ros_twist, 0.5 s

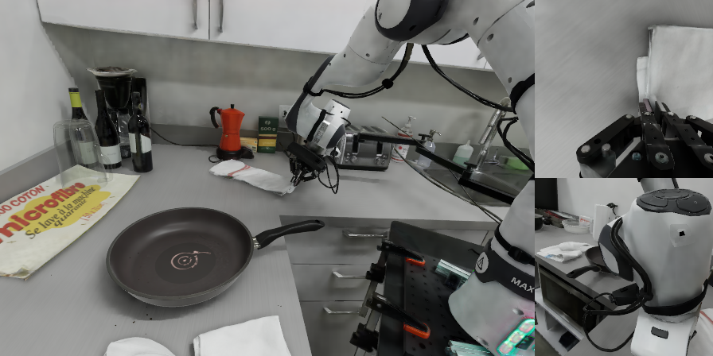R 505 -462 25, 34 -5 -94, 93 -16 34, 9. Camera 270 465 463, 32 -85 -41, -92 -39 9

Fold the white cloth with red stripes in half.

twist: {linear: {x: -0.031, y: 0.010, z: 0.066}, angular: {x: -0.02, y: 0.09, z: 0.00}}
gripper: {position: 0.000}
